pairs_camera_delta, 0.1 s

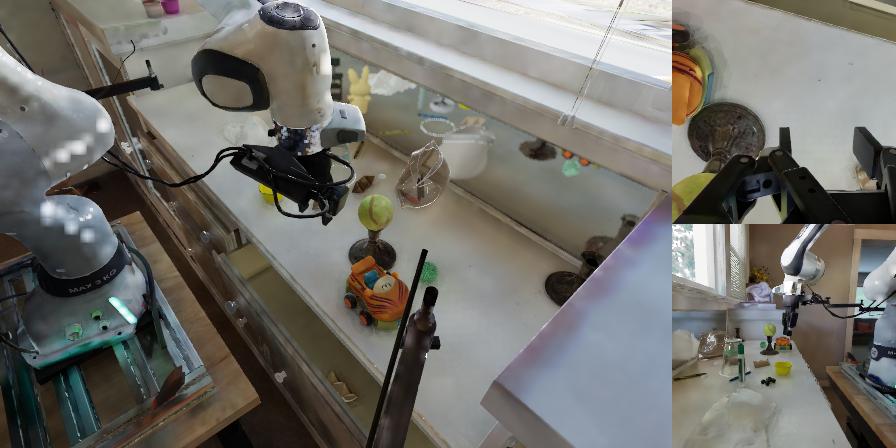R -38 -21 717, 4 65 76, -80 -43 41, 51. Camera 587, 0 -73 -69

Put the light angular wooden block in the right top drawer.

position x=+1 y=-31 z=+33 rotation rx=+1.9 ry=-1.5 rz=-2.3
